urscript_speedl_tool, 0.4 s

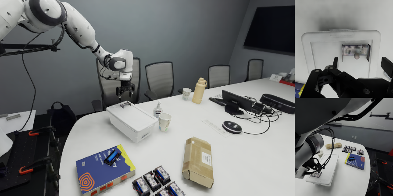R -120 485 931, 0 100 -1, 70 1 72, 88. Camera 664, 4 45 89, 100 -8 0

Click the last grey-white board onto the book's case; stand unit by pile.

speedl(in_tool([0.000, 0.007, 0.053, 0.00, 0.00, 0.00]), a=5)
rq_move(0)
